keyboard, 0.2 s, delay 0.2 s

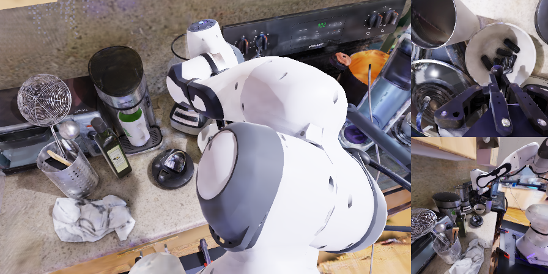R 49 671 561, 18 98 -3, -98 18 12, 14. Camera 832, 0 80 60, 100 0 0

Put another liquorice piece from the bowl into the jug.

> a4 r34 w5 i6 q4 j3 x14
